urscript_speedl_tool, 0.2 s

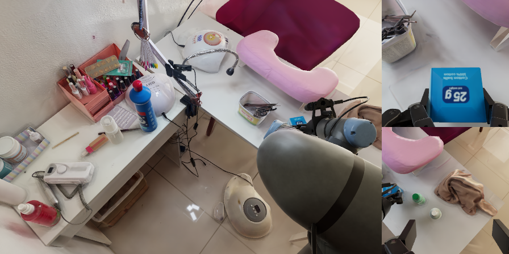R 648 456 358, -2 89 45, 100 -1 7, 88. L 401 823 458, -10 84 53, 98 0 19, 59. Camera 867, 0 87 49, 100 0 0

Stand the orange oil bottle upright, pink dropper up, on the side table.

speedl(in_tool([0.000, 0.000, 0.000, 0.00, 0.00, 0.00]), a=5) # right
rq_move(0) # right
speedl(in_tool([-0.002, 0.003, -0.034, 0.00, 0.00, 0.00]), a=5) # left
rq_move(52) # left
